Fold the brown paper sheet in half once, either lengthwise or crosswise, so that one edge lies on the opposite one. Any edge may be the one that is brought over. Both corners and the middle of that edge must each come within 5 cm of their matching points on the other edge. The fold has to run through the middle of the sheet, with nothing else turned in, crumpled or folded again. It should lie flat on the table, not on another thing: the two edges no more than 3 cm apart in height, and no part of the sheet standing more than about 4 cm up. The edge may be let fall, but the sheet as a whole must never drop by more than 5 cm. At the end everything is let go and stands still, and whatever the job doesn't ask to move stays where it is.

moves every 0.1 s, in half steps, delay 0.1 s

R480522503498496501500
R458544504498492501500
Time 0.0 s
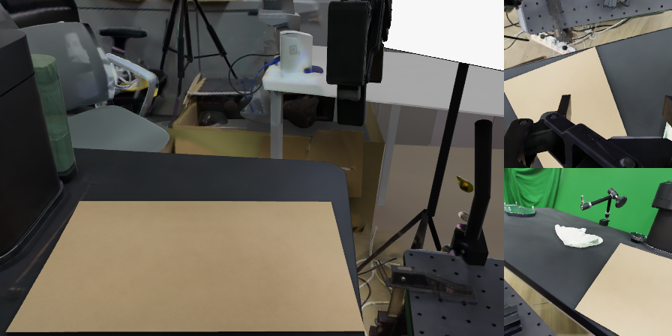C529 R524542352509599504464508407085e618452287

R442564507497488502500
R432576507497484502500
R428582507495484504500
R426580509495484504500
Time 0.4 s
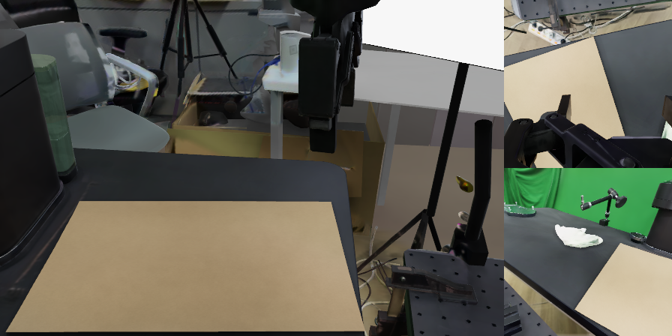C529 R517549353508600505468508406085e612449291

R427580510492484503500
R429580509492484503500
R427578510492484503500
R426576511494484505500
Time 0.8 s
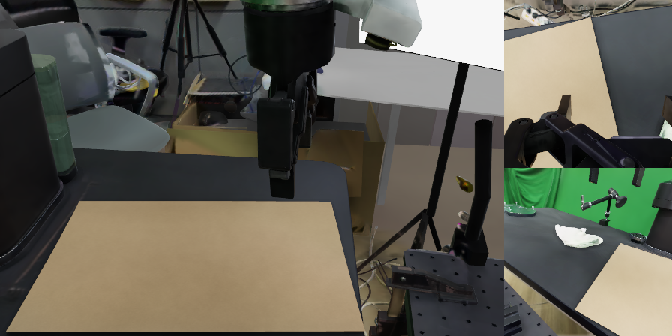C529 R508561353506600505475506403085e599444299

R424578513494484505500
R425578514495484504500
R427580516495484504500
R428582515495486504500
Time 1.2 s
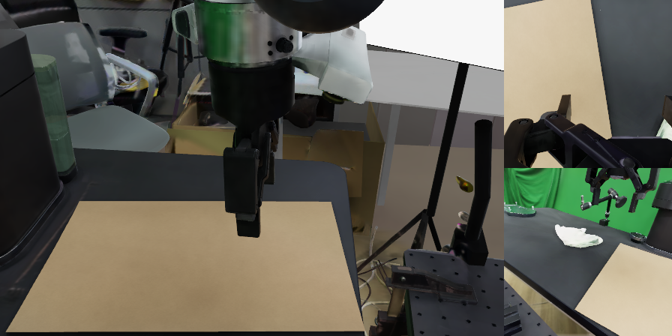C529 R500573354504600503483504402085e584442305

R429584516495486504500
R432586517495484504500
R433588518497484502500
R435590517497484502500
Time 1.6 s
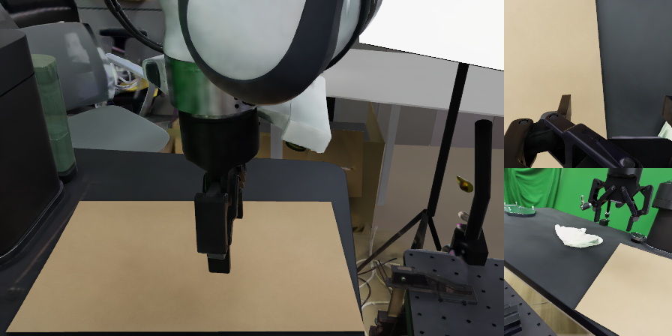C529 R492585354502600501489501401085e568443310

R438592517497484502500
R442596517498484504500
R445592514498486504500
R457570513498488504500
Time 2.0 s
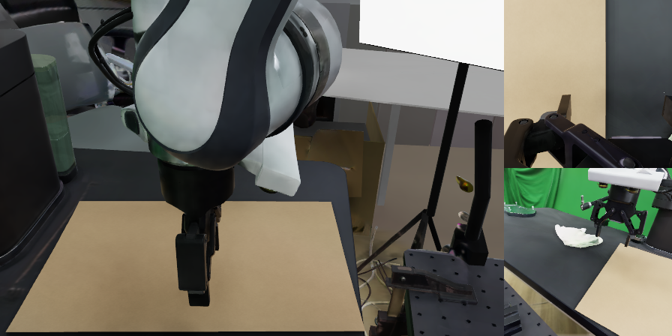C529 R485598355502600500497500400085e552448313

R465560514500492503500
R473550513
R477542513
R479538511
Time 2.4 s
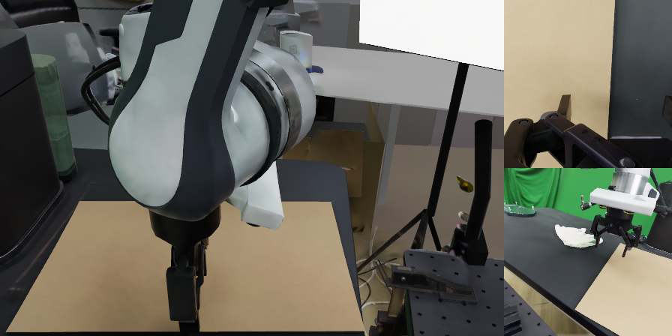C529 R482607355502600500500500400085e542453316

R480532510
R483526511
R483522511
R484520509
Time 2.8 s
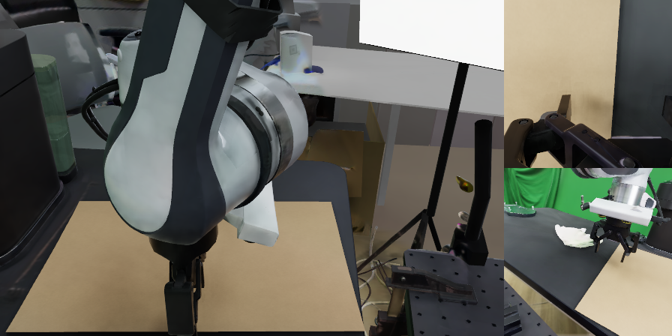C529 R481612356502600500500500400085e537456317

R483520508
R483518508
R483514508
R486508508
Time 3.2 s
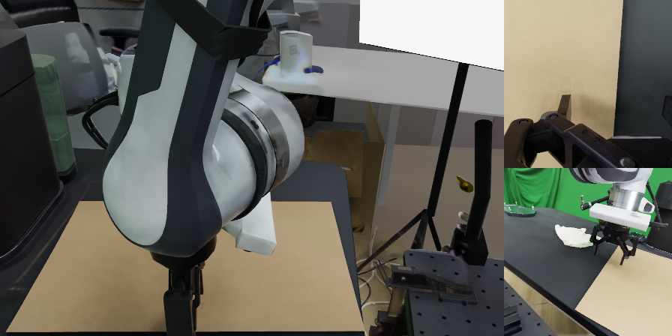C529 R480615356502600500501500400085e535458318

R486502508
R488500507
R488498507
R488498507
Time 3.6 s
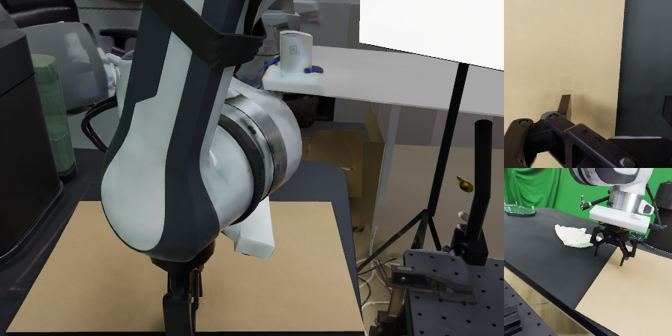C529 R480616356502600500501500400085e534458319

R490498507
R494500505
hold
hold
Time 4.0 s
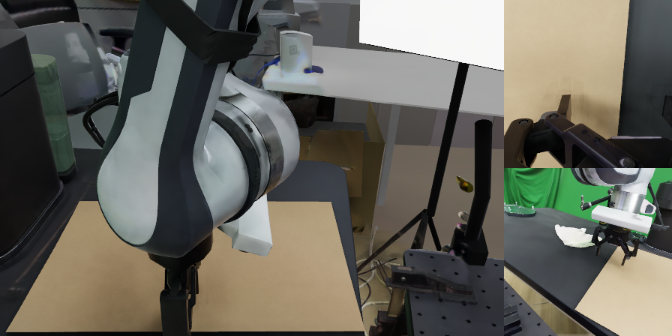C529 R479616357500600499501499400085e534458319

hold
hold
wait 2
R501502502500500500460
R500504503500500500460
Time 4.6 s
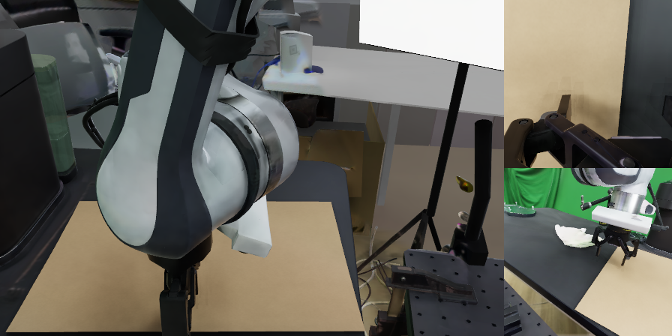C529 R479616357500600499501499400083e534459319

R500504503500500500460
R501504502500500500460
R501504502500500500460
R500502500500500500460
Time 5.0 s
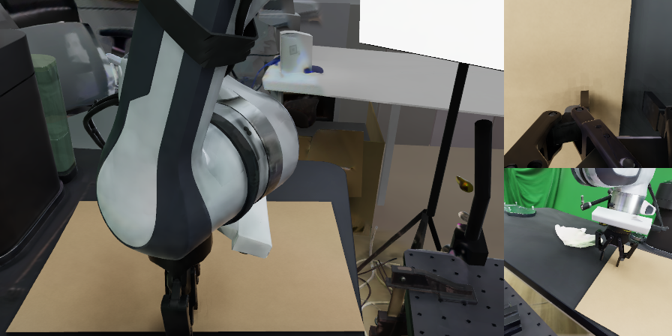C529 R479616357500600499501499400047e534459320

R500500500500500500460
R500500500500500500468
R500500500500500500477
R500500500500500500487
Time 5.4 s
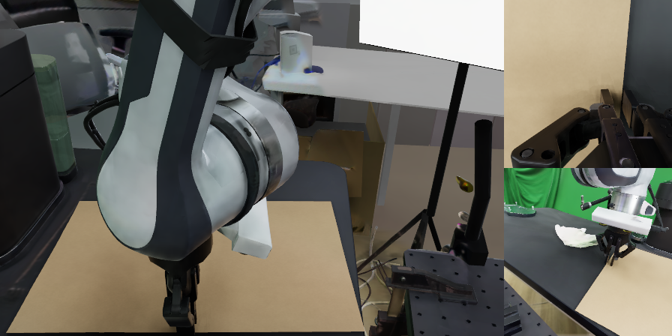C529 R479616357500600499501499400011e534459320

R500500500500500500492
R500500500500500500492
R501462504500500500492
R500422507
R502380519
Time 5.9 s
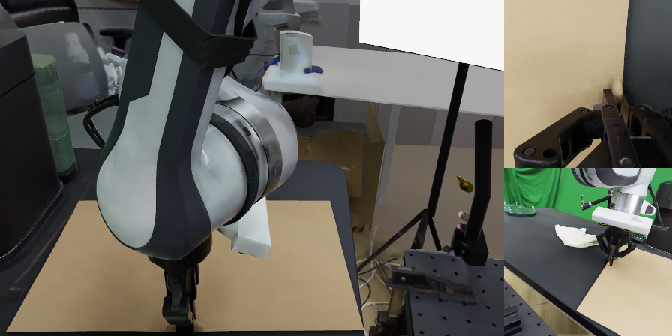C529 R478616358500600500501500400009e535458319

R507346530
R511334547
R516336561
R518360582
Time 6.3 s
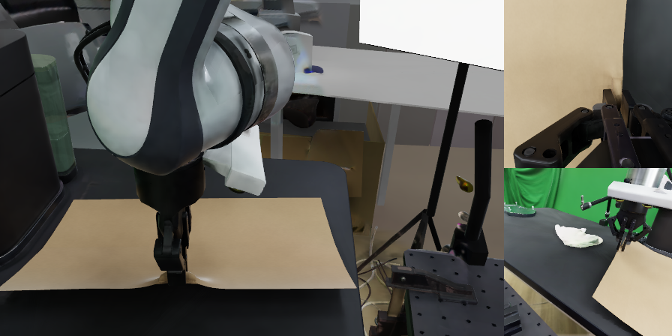C529 R476598364498600499502499400009e545452317

R519384601
R520424608
R520456608500500493492
R518476602500498493492
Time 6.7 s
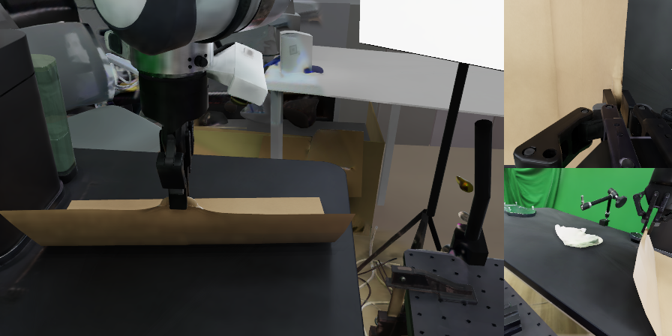C529 R477581378497600499500499400009e553448317

R512492571500498493492
R506506571500498493492
R501514574500500493492
R501518587498500494492
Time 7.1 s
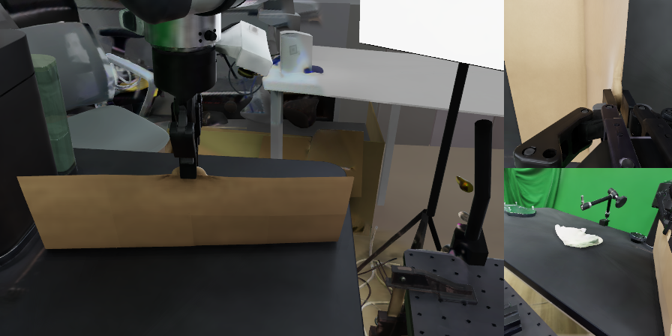C529 R478579391497600500501500400009e551450321

R503514573498500494492
R504522578498500494492
R504532578496500495492
R504540585496500495492
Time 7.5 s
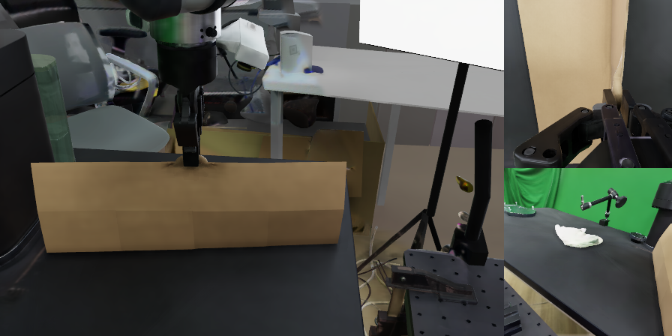C529 R478581402498600501501501400009e546454326

R504536568496500495492
R504546565496500495492
R502556562496500495492
R501566564496502495492
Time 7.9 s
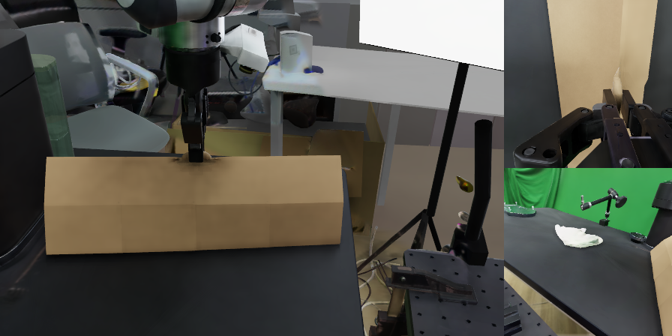C529 R478586413498600501501501400009e541459332

R500556550496502495492
R498564547
R496568544
R493568543
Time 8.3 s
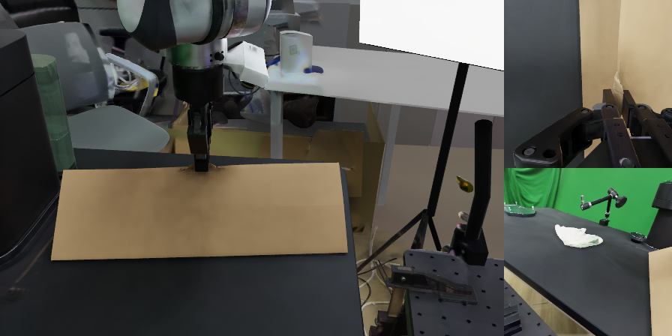C529 R479595421499600500501500400009e536466338

R493562540
R493556533
R492548526
R492538519
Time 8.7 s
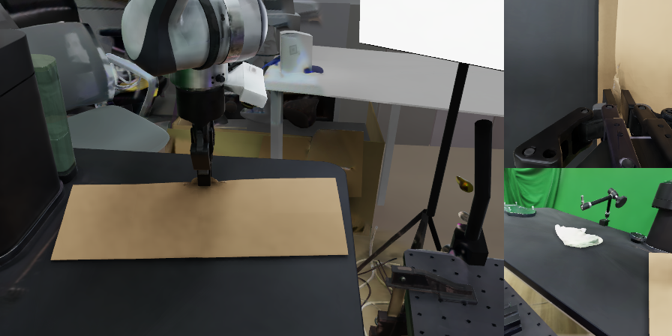C529 R479605425500600499501499400009e533473344

R492530516
R493522513
R494518512
R496516511
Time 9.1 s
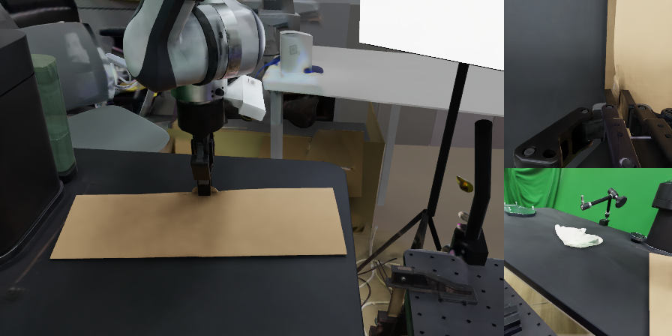C529 R479610427500600499501499400009e531476346

R496516511
R496516511
R496512511
R496506508
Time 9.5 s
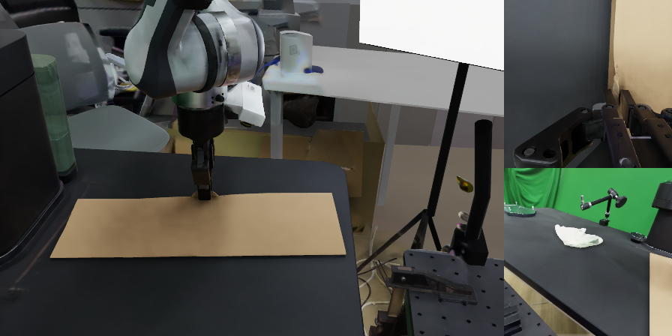C529 R479613427500600499501499400009e530478347

R496502508
R496498505
R496498505
R496498505
R498498504
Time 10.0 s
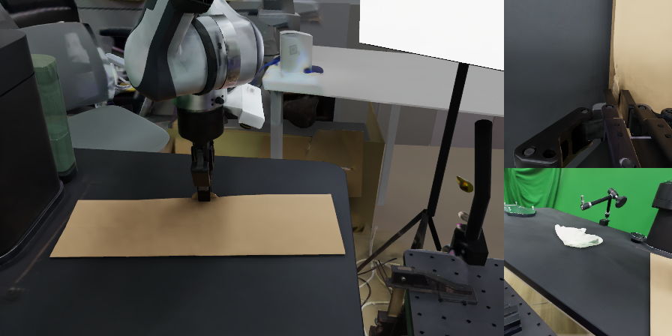C529 R478613428500600499501499400009e530479348

hold
hold
hold
R501494502500500500540
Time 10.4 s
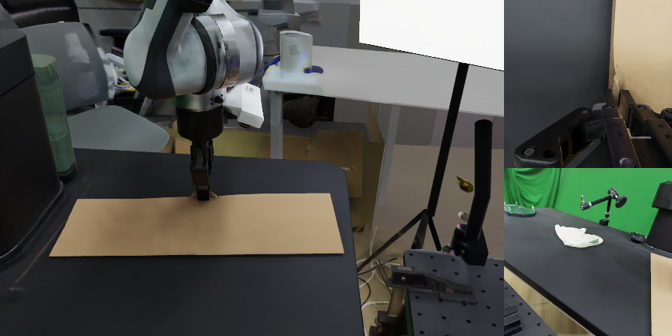C529 R478613428500600499501499400009e530479348

R500490500500500500540
R502460499500500500540
R503432498499500498540
R505390496499500498540
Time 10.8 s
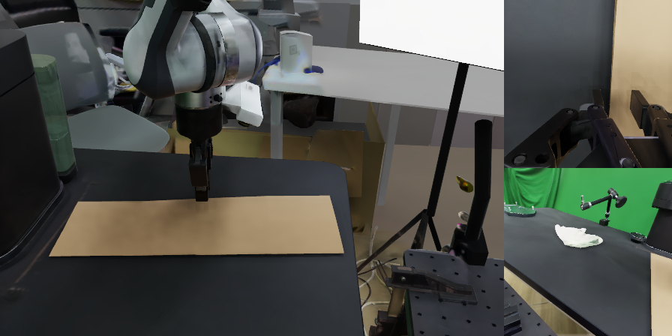C529 R477612429499600500501500400034e530478347

R510356490498500497540
R515378486498500494537
R521414481498500494528
R523458477498500491519
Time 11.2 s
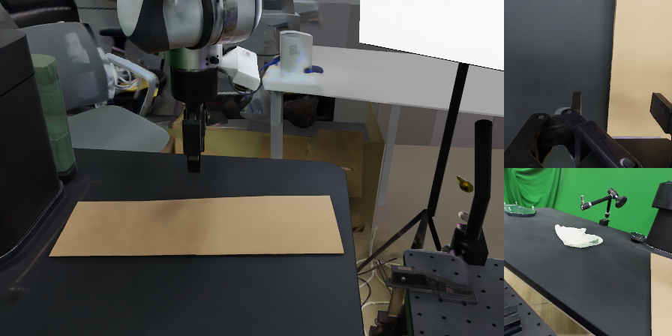C529 R475596431496600500501500400071e534473345

R526488478498502491510
R526500478500502490500
R524498479500502490500
R519494483500502493500
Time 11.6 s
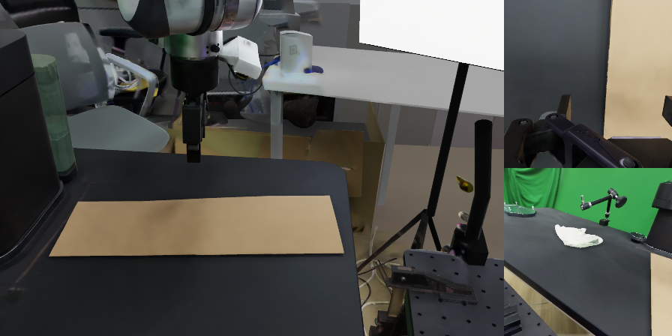C529 R476594430497600499501499400085e535471344

R513488487
R508486491
R505488496
R502494499
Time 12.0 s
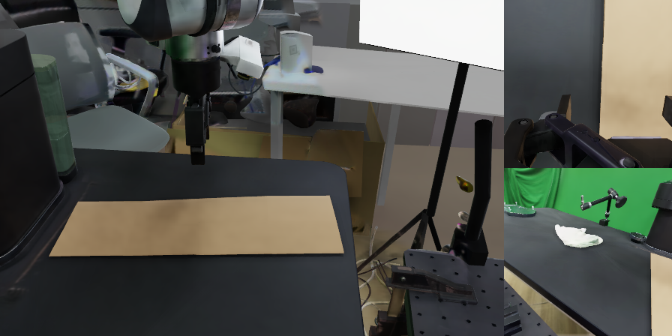C529 R478593429500600499501499400085e535469343

hold
R498504501
R498506501
R497504502
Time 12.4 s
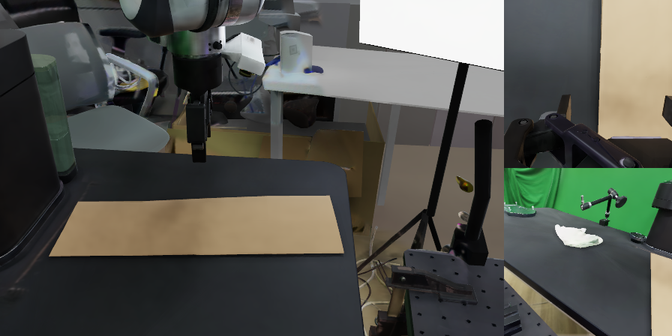C529 R478593428500600499500499400085e536469342

R497504502
R495504504
R495504504
R496504505
R495504504
R495504504
R496504505
R496504505
R496502505
R496502505
R496500505
R495500504
R497500502
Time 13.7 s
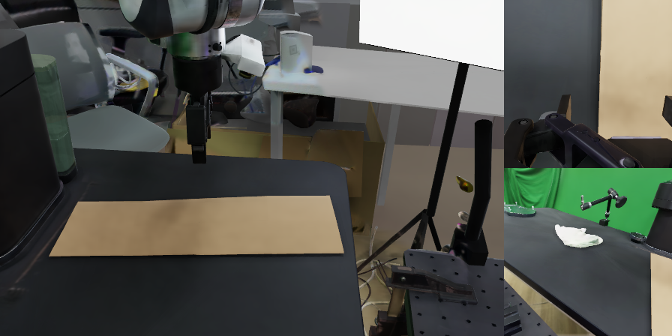C529 R478593428500600499500499400085e535469342

hold
hold
hold
hold
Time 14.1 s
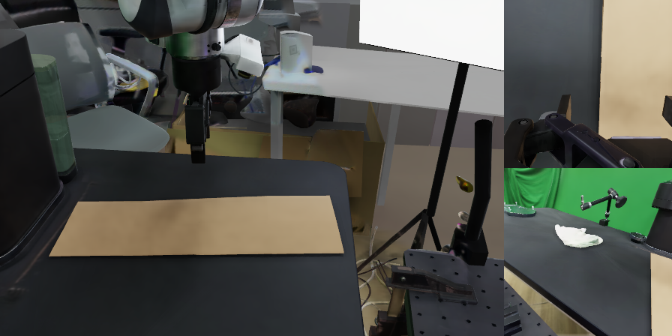C529 R478593428500600499501499400085e535469342

done
